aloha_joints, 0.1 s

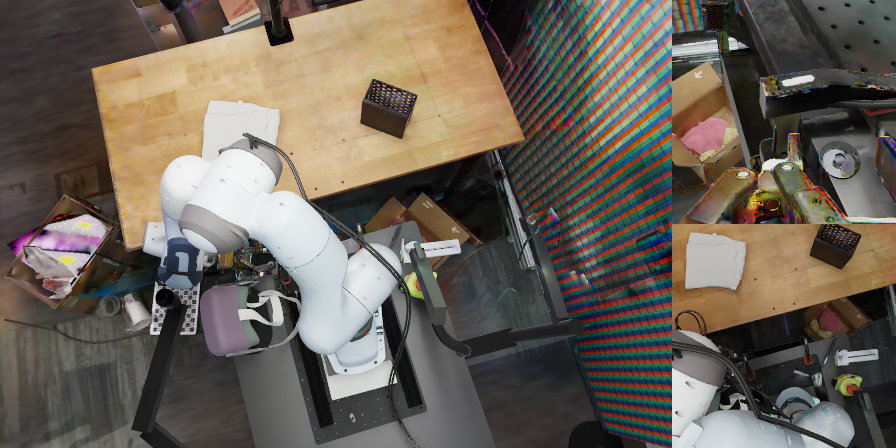R joints 34 38 17 -131 -25 108 1, 193 173 -9, -30 -77 -56, -94 32 6, 49. Camera -120 58 1422, 25 -6 -97, -26 -97 0
[0.588, 0.664, 0.305, -2.278, -0.444, 1.889, 0.017, 0.55]

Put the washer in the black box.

[0.586, 0.668, 0.301, -2.290, -0.449, 1.909, 0.023, 0.55]
